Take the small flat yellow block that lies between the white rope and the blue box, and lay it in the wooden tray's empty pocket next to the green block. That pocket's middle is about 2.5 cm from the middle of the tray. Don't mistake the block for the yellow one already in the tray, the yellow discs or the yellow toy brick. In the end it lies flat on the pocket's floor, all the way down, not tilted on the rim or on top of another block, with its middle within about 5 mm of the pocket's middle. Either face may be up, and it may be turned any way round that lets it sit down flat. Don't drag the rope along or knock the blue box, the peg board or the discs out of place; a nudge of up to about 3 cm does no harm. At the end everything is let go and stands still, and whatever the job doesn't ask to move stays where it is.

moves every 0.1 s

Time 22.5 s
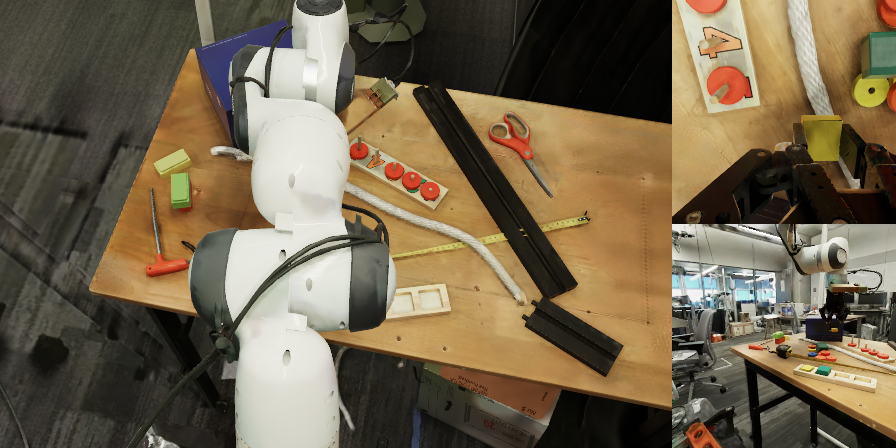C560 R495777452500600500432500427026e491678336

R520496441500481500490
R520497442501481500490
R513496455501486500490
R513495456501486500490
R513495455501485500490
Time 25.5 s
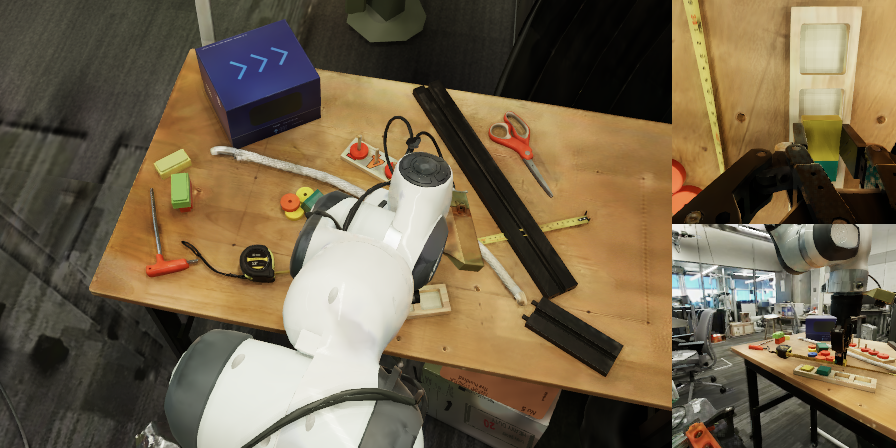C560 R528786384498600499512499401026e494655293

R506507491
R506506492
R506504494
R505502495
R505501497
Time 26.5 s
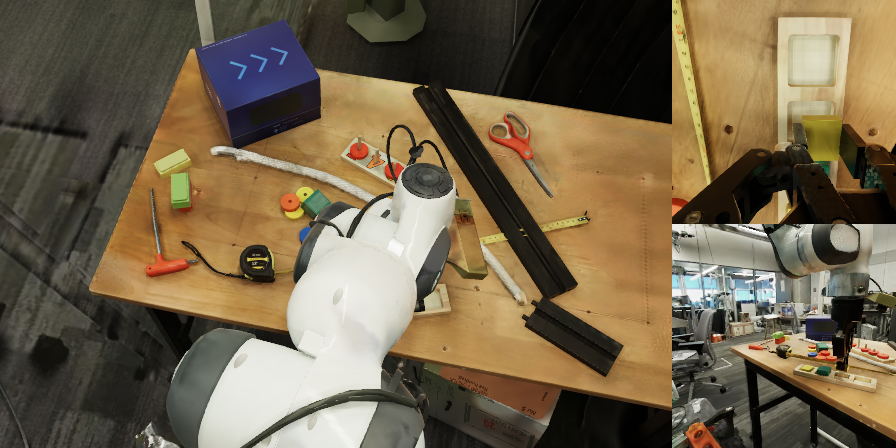C560 R530788382499600500512500401026e494655293

R499498500
R498498500
hold
hold
hold
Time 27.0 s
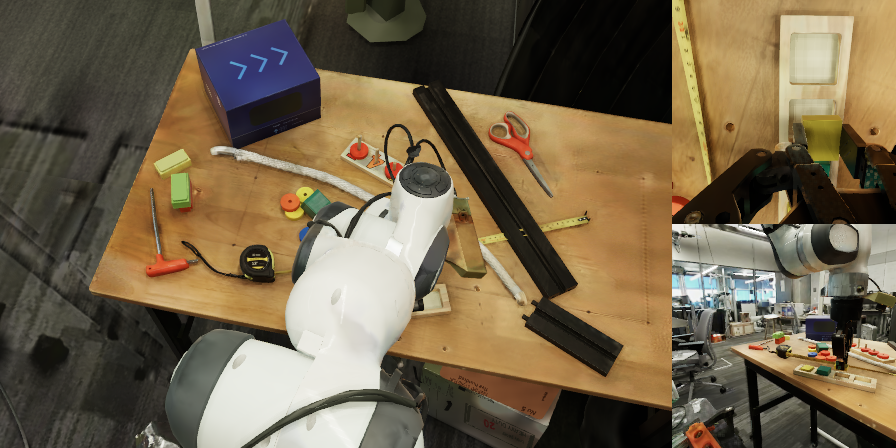C560 R530788383500600500513500401026e494655293

hold
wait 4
R501505501
R501509502
R501512502
R502513504
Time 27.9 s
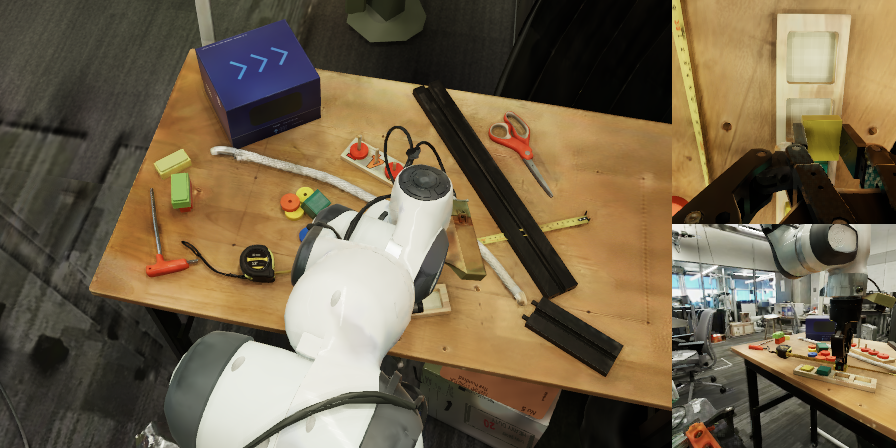C560 R530789382500600500513500401026e494655293

R502515504
R502516505
R502514504
R502513504
R502511504
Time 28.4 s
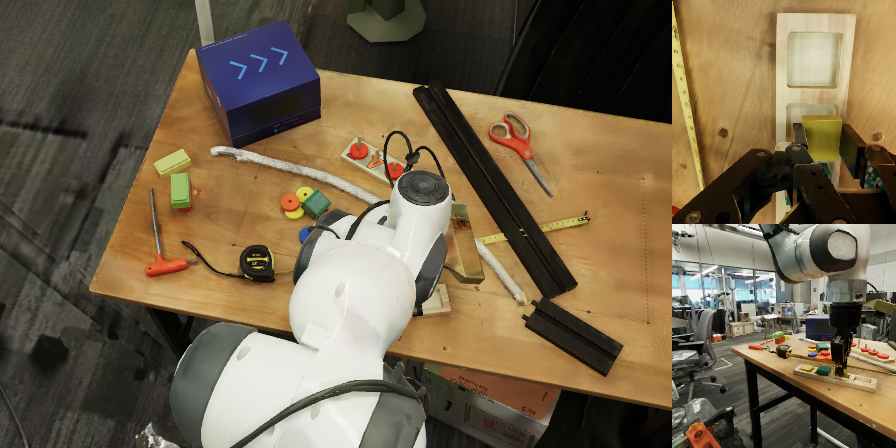C560 R530792382500600500513500401026e494656295

R502509504
R502508504
R502507504
R502506504
R502505504
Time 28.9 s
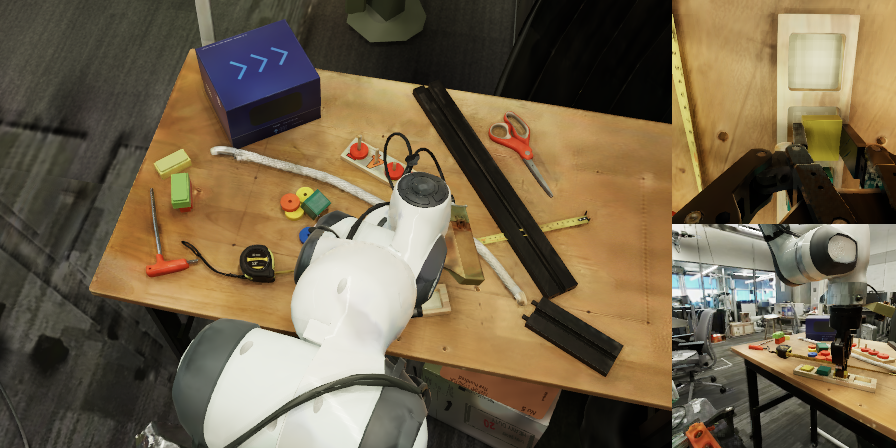C560 R530793382500600500513500401026e495656296

R501504504
R501502504
R501500503
R501499503
R500498502
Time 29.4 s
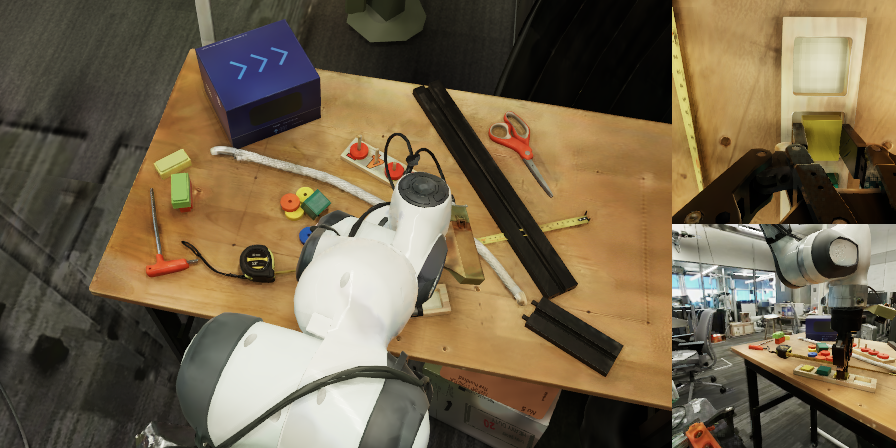C560 R530794383500600500513500401026e495656297

hold
hold
hold
hold
hold
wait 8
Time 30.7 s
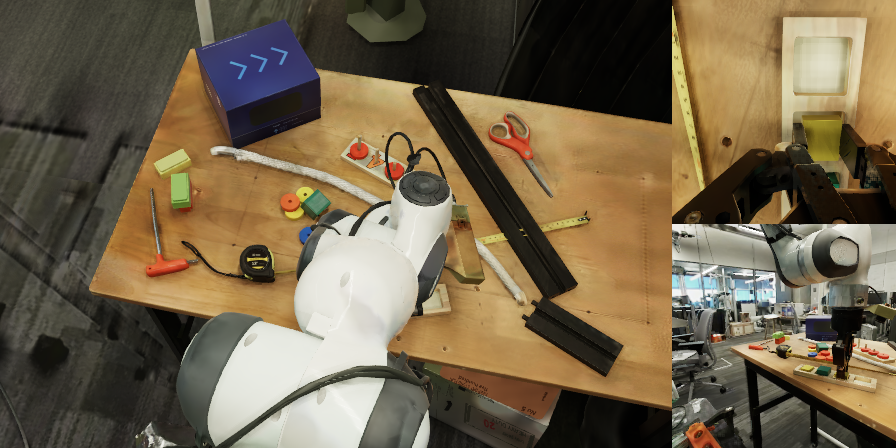C560 R530794383500600500512500401026e495656297

R500499500501499500514
R500499500501499500511
R500499500501499500511
R500499500501499500506
hold
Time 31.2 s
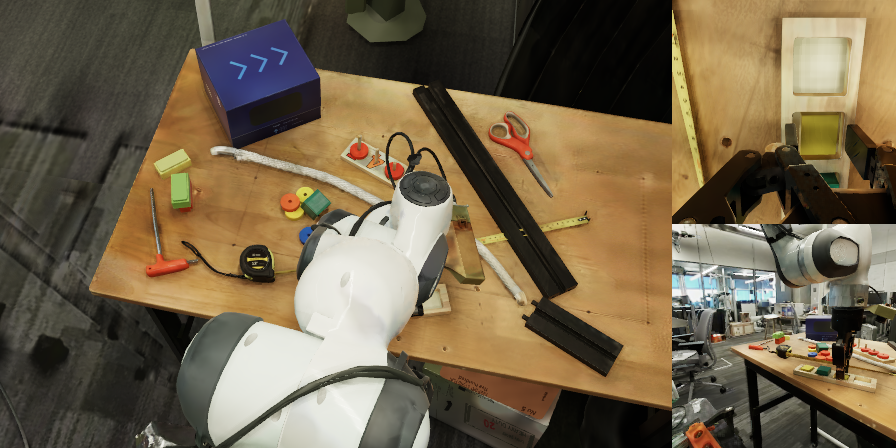C560 R530794383499600500512500401037e495656297

hold
hold
hold
hold
hold
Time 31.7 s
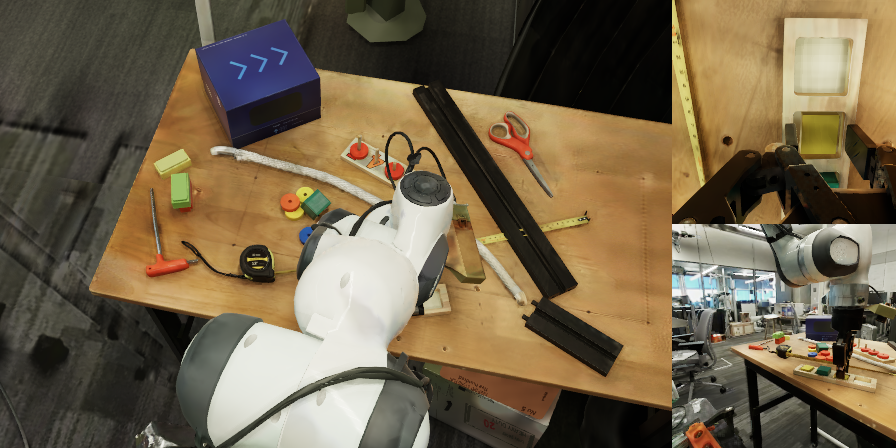C560 R530794383499600500513500401037e495656297

hold
R499493499
R499485499
R499470499
R499457497
R499450497498500500523
R500447497498500500523
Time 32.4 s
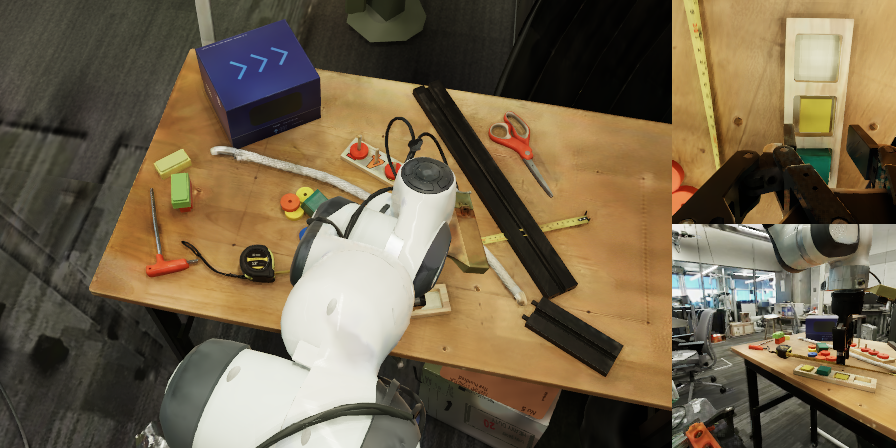C560 R530782384499600502513502401043e493655290

R501456498498500500540
R501466498498501499535
R502481497498501499527
R502491498497501499519
R503497498497501499512
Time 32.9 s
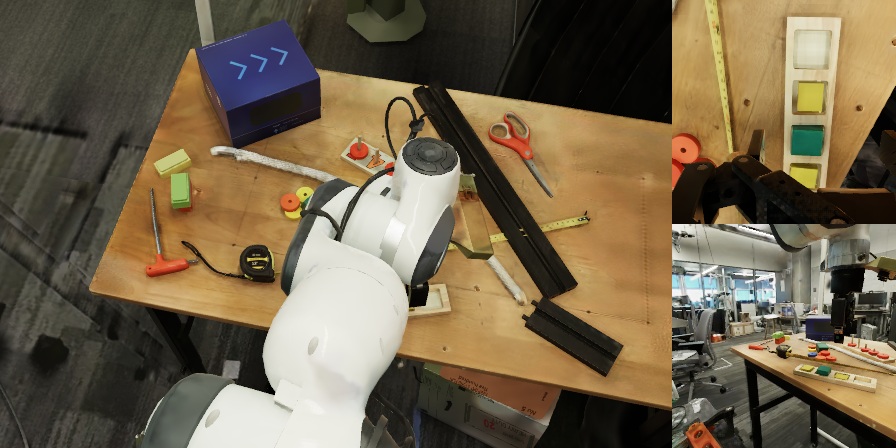C560 R529772383499600503514503401080e490654282

R503499498497501499500
R503499498497501499500
R503499498497501499500
R503499499497501499500
R504499500
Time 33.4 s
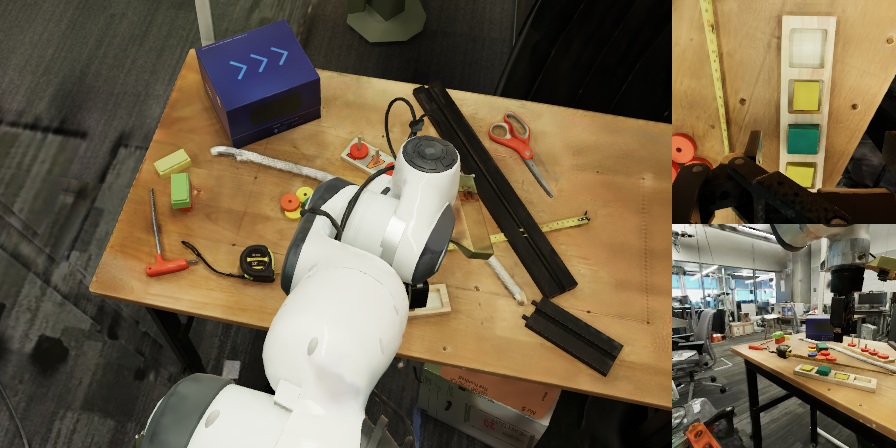C560 R529772383499600501514501401082e490654282

R503500501
R502501502
R501503502
R501503502
R500502501
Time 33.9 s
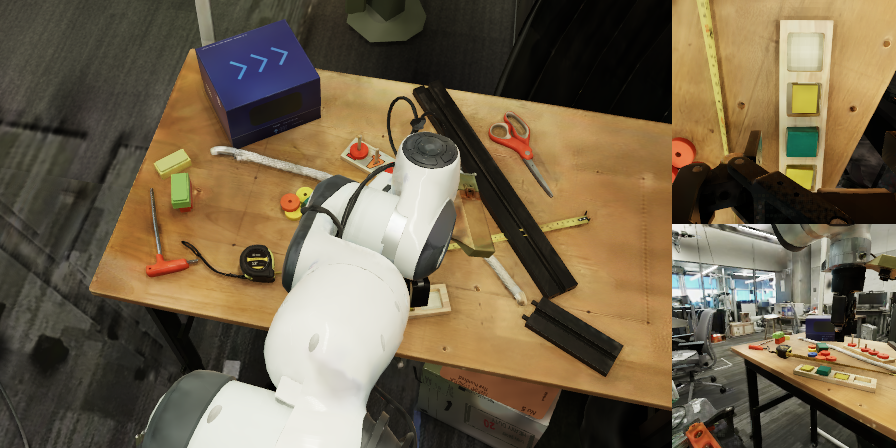C560 R530772383500600500513500401082e490654283

hold
hold
hold
hold
hold
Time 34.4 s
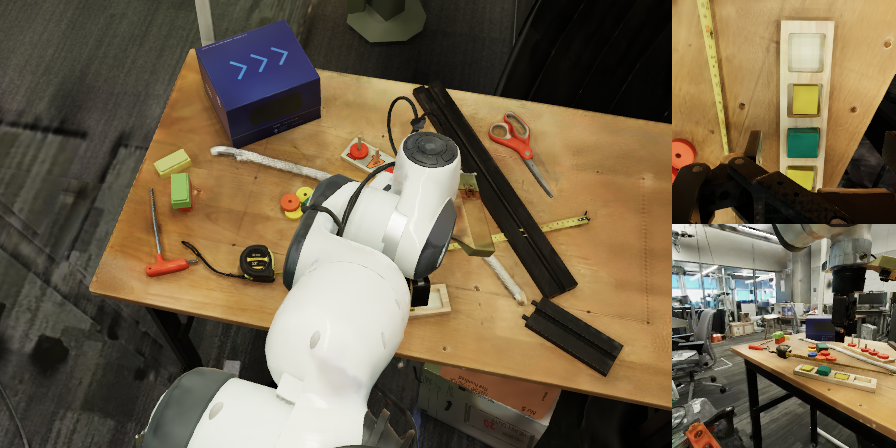C560 R530772383500600500513500401082e491654284

hold
hold
hold
hold
hold
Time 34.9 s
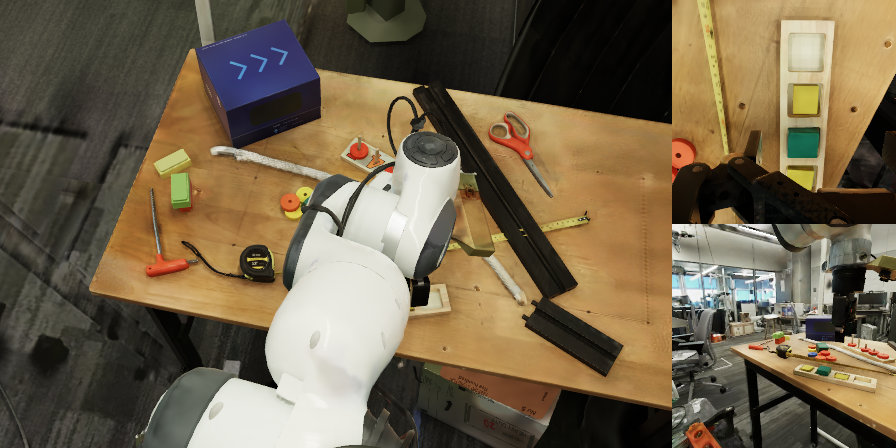C560 R530772383500600500513500401082e491654284

hold
hold
hold
hold
hold
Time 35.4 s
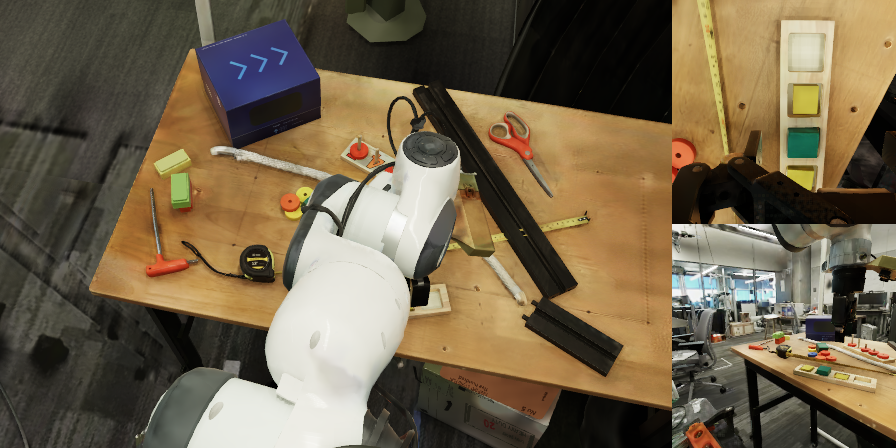C560 R530772383500600500513500401082e491654284

done
